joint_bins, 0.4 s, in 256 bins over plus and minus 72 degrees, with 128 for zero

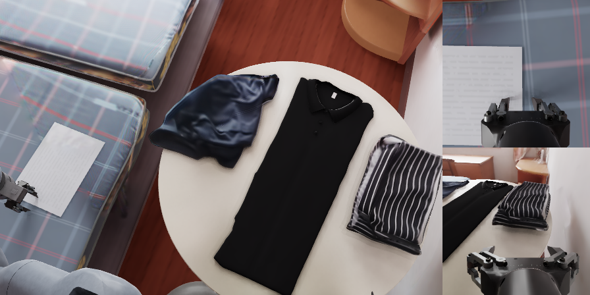R joints -117 71 69 136 25 -29 -31, 299 -329 110, 78 22 -58, 27 -96 0, 103. L joints 72 -24 -15 -35 28 -44 40, 131 763 -182, 1 -4 -100, -100 -2 -1, 46. Camera 93 42 1187, 33 15 -93, 42 -91 0

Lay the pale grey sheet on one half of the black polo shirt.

128 128 128 128 128 128 128 255 128 129 130 128 126 128 127 102
